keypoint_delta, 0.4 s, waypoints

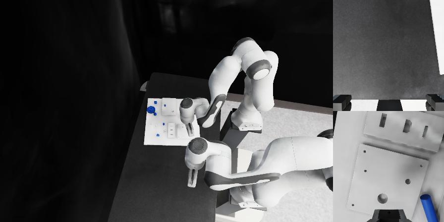R 144 1228 636, 11 99 0, -22 3 97, 0. L 130 997 287, 4 100 -1, 18 0 98, 78. Camera 1298, 0 85 53, 100 0 0

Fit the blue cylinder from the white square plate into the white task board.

R500500503502499460492500541
